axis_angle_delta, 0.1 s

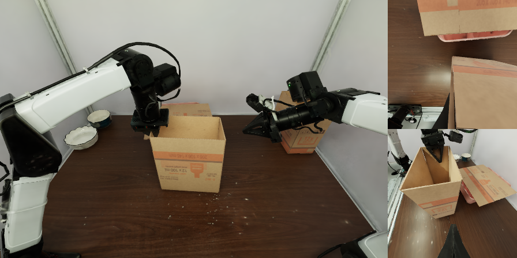R 305 -167 235, 20 82 -54, 98 -21 4, 0. L 305 119 206, 16 -1 -99, 5 -100 2, 2. Camera -113 -14 582, 77 2 -64, 2 -100 0

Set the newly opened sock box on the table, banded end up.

right position: -0.6 -0.1 -0.5; rotation: 0.12 0.62 0.78 5.6
left position: 0.0 0.0 0.1; rotation: -0.72 -0.69 -0.07 0.4; gripper: 0.0
